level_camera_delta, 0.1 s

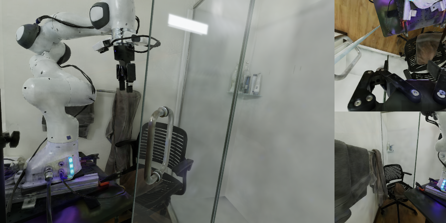R -160 35 648, 8 99 8, -54 -2 84, 83. Camera 545, 2 15 99, 99 -11 0

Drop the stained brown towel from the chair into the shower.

R505505518496508502501
